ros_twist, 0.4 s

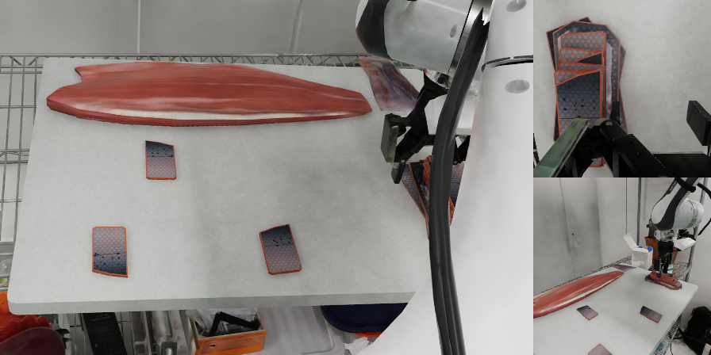R 613 -213 109, 0 2 -100, -1 100 2, 63. Camera -126 180 744, 74 -18 -64, -13 -98 13

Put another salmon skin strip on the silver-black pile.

twist: {linear: {x: -0.032, y: 0.116, z: -0.025}, angular: {x: -0.01, y: 0.00, z: 0.04}}
gripper: {position: 0.063}
